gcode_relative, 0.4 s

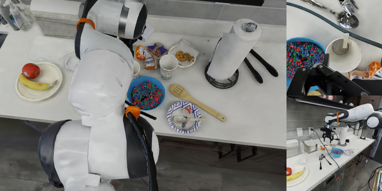R 715 18 185, -4 15 -99, 98 21 -1, 88. Camera 162 -67 915, 45 1 -89, 2 -100 0

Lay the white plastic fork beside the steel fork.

G91 G1 X0.2 Y-0.6 Z0.0 A-0.1 B0.0 C-0.2 S84.0
